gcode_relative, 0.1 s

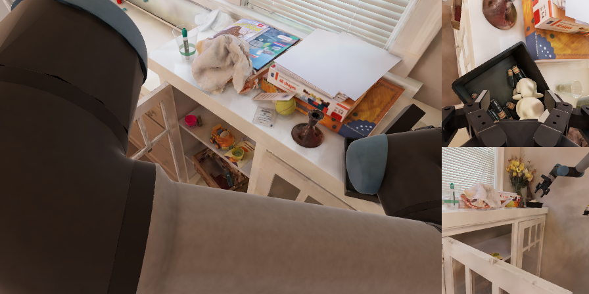R 629 -572 517, 54 11 -84, 81 -33 48, 75. Camera 166 -397 993, 53 28 -80, 47 -88 0

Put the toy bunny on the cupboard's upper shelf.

G91 G1 X2.8 Y-6.9 Z0.0 A0.1 B0.1 C-0.1 S74.9
